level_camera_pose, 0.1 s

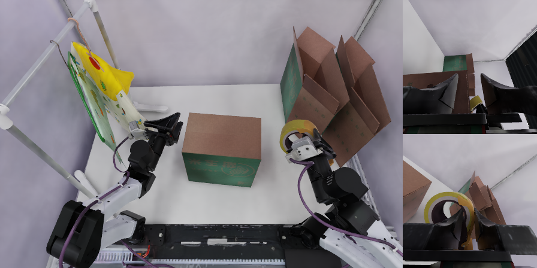R 287 613 373, -12 -10 99, 74 -67 2, 26. L -118 691 491, 30 -8 95, -2 -100 -7, 55. Camera 953, -4 85 53, 100 5 0
R572653343488490599574433502026 L471673373530492595498400493055

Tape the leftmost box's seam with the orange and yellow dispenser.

R569638341487474596578438494000
